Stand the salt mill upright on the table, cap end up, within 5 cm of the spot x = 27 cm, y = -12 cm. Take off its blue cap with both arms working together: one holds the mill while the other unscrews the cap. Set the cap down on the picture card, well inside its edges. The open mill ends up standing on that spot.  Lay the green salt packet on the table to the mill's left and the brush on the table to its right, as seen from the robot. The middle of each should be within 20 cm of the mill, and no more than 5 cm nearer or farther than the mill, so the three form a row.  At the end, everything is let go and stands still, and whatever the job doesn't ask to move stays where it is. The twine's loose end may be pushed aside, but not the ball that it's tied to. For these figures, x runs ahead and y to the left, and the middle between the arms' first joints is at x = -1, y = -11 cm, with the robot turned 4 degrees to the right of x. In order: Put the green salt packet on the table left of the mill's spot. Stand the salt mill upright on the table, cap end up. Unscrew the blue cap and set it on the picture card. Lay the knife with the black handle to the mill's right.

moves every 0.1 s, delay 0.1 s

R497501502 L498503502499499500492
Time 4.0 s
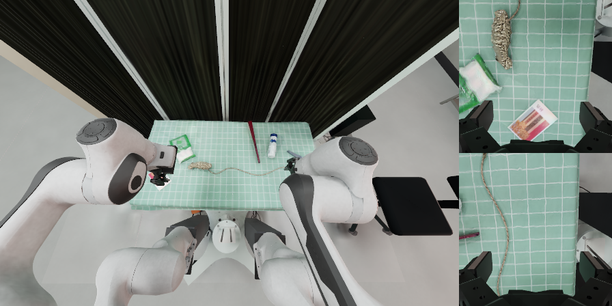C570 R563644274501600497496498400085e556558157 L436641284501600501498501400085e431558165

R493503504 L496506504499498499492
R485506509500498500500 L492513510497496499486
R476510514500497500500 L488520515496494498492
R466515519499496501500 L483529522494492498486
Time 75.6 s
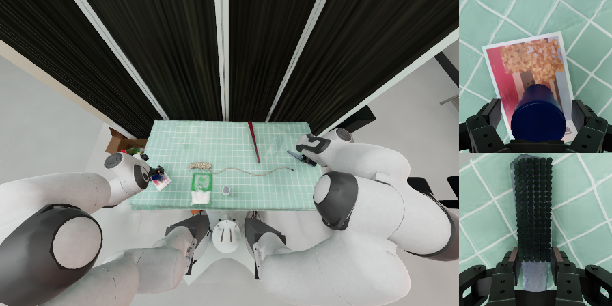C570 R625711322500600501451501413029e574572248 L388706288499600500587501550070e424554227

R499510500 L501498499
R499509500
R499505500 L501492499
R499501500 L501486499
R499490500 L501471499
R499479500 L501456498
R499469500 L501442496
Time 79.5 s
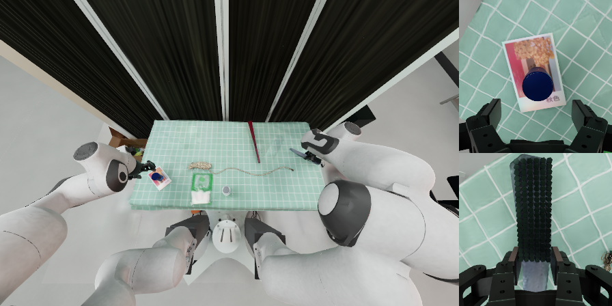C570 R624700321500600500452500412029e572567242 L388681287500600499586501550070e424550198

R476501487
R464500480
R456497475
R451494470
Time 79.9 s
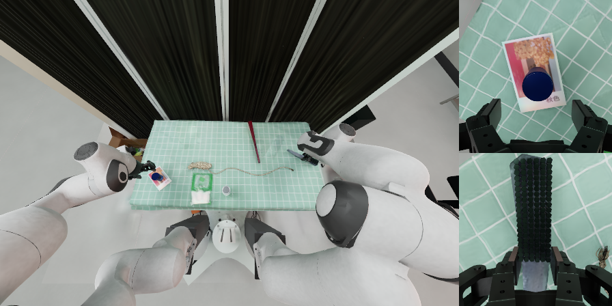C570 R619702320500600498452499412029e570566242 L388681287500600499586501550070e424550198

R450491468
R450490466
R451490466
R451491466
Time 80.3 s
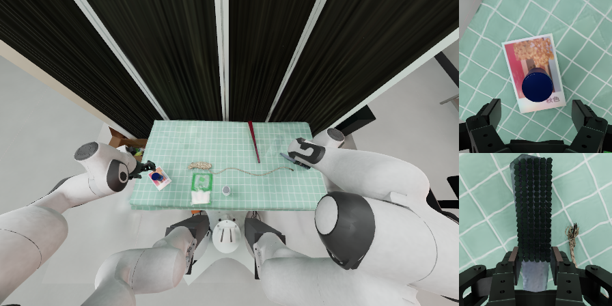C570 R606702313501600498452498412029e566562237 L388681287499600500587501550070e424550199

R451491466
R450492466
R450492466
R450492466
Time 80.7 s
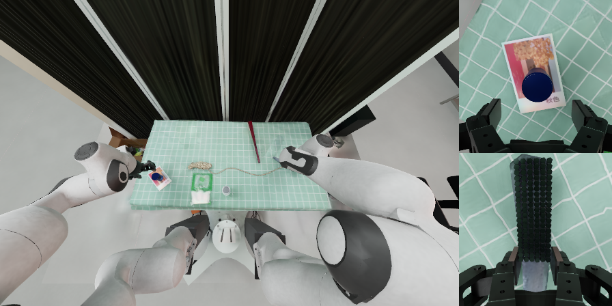C570 R594702306501600498452498412029e563558230 L388681287499600500587501550070e424550199

R450492467503500501490
R450492467503500502490
R450492467503500502490
R451493467
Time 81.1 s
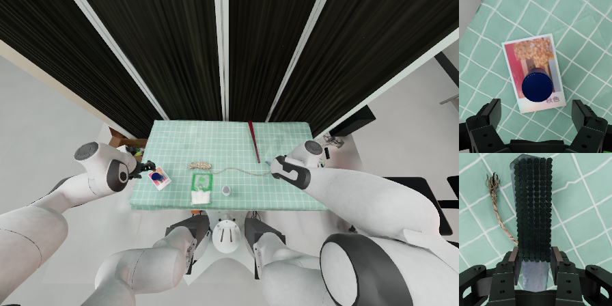C570 R581702299501600498452499412029e561555224 L388681287499600500587501550070e424550199

R451493467
R452493467
R452493468
R453493468
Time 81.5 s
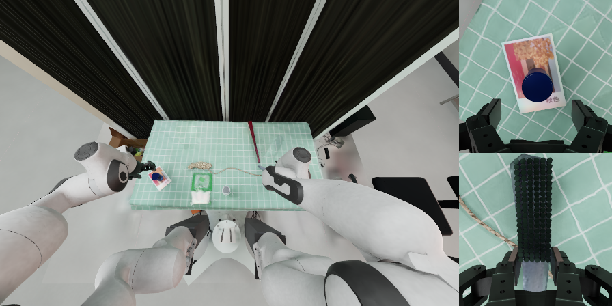C570 R568702292501600498452499412029e559553217 L388681287499600500587501550070e424550199

R453494468
R454494467
R454494467
R455494467
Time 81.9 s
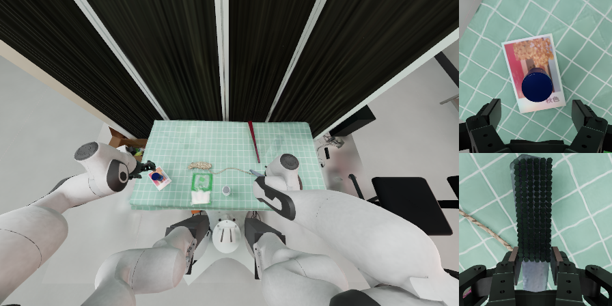C570 R554702285500600498452499412029e557552212 L389681287500600500586501550070e424550199

R456494468
R460498470
R463502472
R472511476
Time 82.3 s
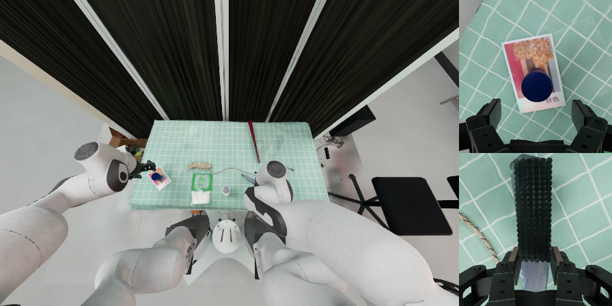C570 R542702278500600499452499412029e555551208 L389681287500600500586501550070e424550199

R479518480
R488523485
R493528489
R496525492
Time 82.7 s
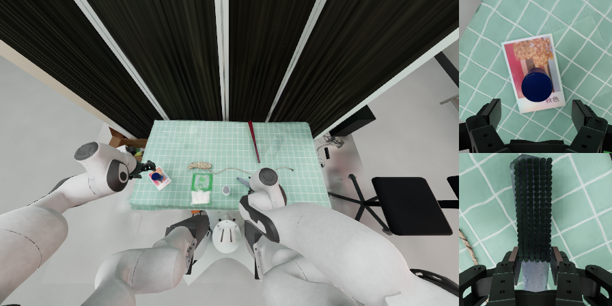C570 R536706274500600500453501412029e553551210 L389681287500600500586501550070e424550199

R497521494
R497514495
R496508497
R496503498500500501529
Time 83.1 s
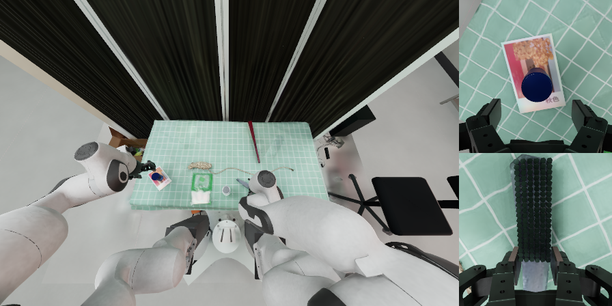C570 R536711272500600500452500412029e551553217 L389681287500600500587501550070e424550199

R496503498500500501529
R496503497500500500529
R496503497500500500522
R497502497500500500514
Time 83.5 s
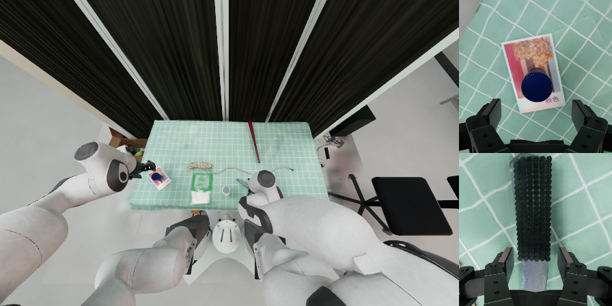C570 R536712273500600500452500412048e551553217 L389681287500600500587501550070e424550199

R498502498500500500506
R499501498
hold
hold
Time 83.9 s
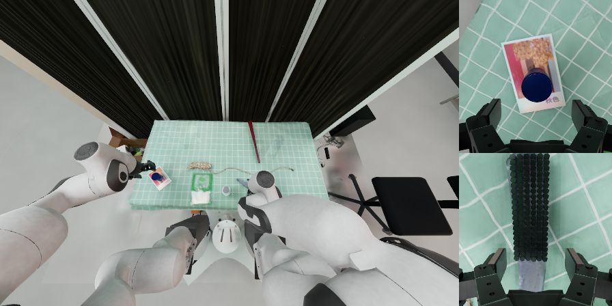C570 R535712272500600500452500412058e550554218 L389681287500600500587501550070e424550199

hold
hold
hold
hold
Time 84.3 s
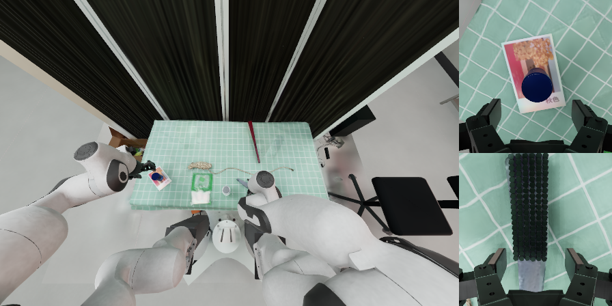C570 R535712272500600500452500412058e550553217 L388681287500600500587500550070e424550199

R500493499
R500487499
R502471501
R503457502
R508441506
R512431510
R517434513
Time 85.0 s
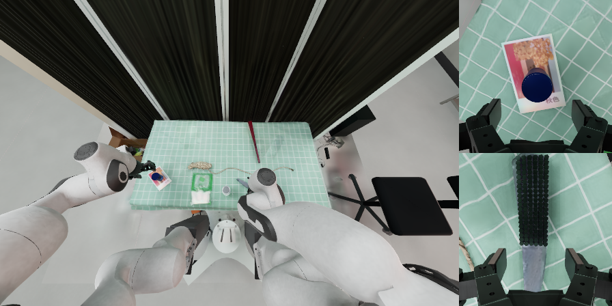C570 R534704274500600499452500412058e553551208 L388681287500600500587500550070e424550199

R521442513
R521459509
R520473505
R516485501499498499500
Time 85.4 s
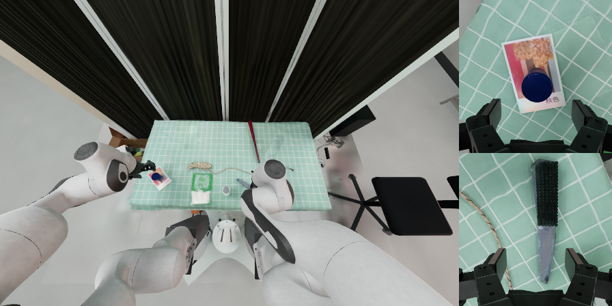C570 R536689278499600501450500413058e559550193 L388681287500600500587500550070e424550199

R514492499498497498500
R513494499498497498500
R513494499498497498500
R513494499498497498500
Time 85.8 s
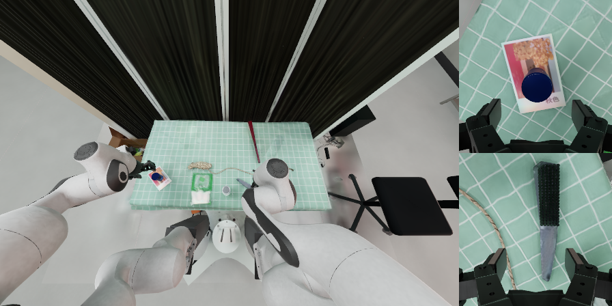C570 R537687278498600501450500413058e559550191 L388681287500600500587500550070e424550199

R513494499499497498500
R511494500
R507495500
R503497500
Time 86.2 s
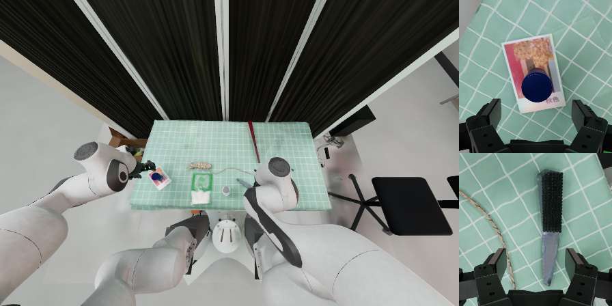C570 R540686278500600500452500412058e560550190 L388681287500600500587500550070e424550199

hold
hold
hold
hold
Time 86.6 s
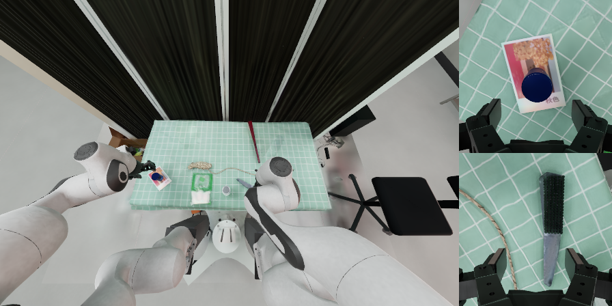C570 R540685278500600500452500412058e560550189 L388681287500600500587500550070e424550199

hold
hold
hold
hold
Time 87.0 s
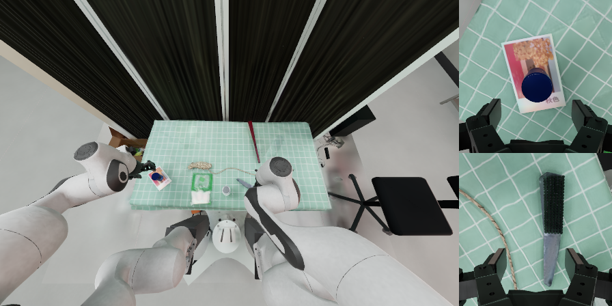C570 R540685278500600500452500412058e560550189 L388681287500600500587500550070e424550199

hold
hold
hold
hold
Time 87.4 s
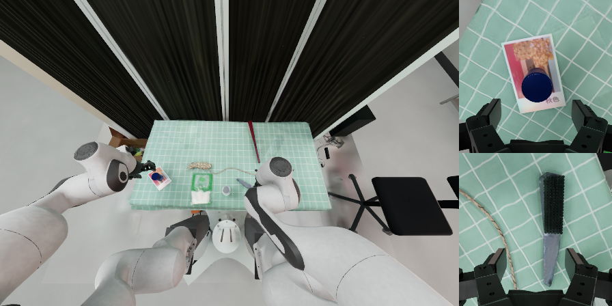C570 R540685278500600500452500412058e560550189 L388681287500600500587500550070e424550199

hold
hold
hold
hold
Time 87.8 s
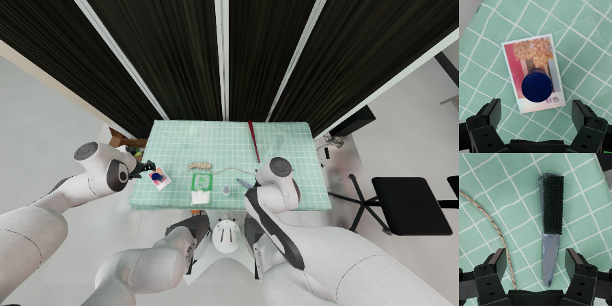C570 R540686278500600500452500412058e560550189 L388681287500600500587500550070e424550199

done
